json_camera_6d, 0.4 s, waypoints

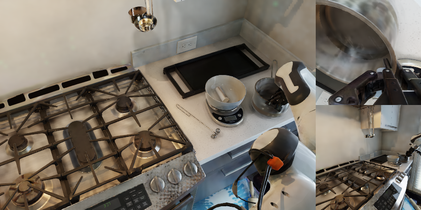R 471 -11 1158, -28 26 93, -47 81 -36, 11. Camera 955, 0 -67 -74
{"arm": {"position": [0.471, -0.011, 1.158], "rotation": [0.840, 0.532, 0.102, -0.467, 0.806, -0.363], "gripper": 0.011}}

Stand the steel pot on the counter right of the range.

{"arm": {"position": [0.463, -0.019, 1.162], "rotation": [0.841, 0.525, 0.132, -0.460, 0.822, -0.336], "gripper": 0.000}}
